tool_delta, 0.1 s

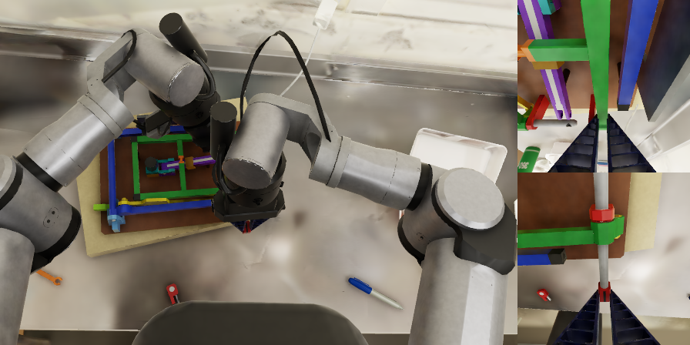R 87 786 161, 2 99 -16, 99 0 13, 15. L 39 785 348, 35 94 4, -14 1 99, 12. Camera 878, 13 94 32, 99 -14 0

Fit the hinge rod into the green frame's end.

R507500500500500500485 L500500500500500500488
